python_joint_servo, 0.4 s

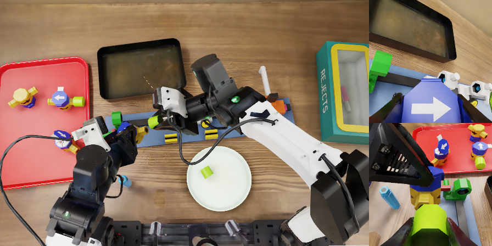R joints 35 97 69 -23 -49 -39, 260 98 197, -11 86 -51, 99 9 -6, 28. L joints -17 29 21 -22 -2 -39, 242 181 175, 84 -21 -50, 12 -82 56, 45. Camera 24 35 906, 31 0 -95, -1 -100 0
right.servo_j([0.614, 1.698, 1.202, -0.394, -0.859, -0.677])
right.gripper.move(0.028)
left.servo_j([-0.302, 0.507, 0.370, -0.389, -0.041, -0.688])
left.gripper.move(0.045)

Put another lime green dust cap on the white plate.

right.servo_j([0.581, 1.664, 1.168, -0.430, -0.892, -0.717])
right.gripper.move(0.016)
left.servo_j([-0.302, 0.507, 0.370, -0.389, -0.044, -0.688])
left.gripper.move(0.033)
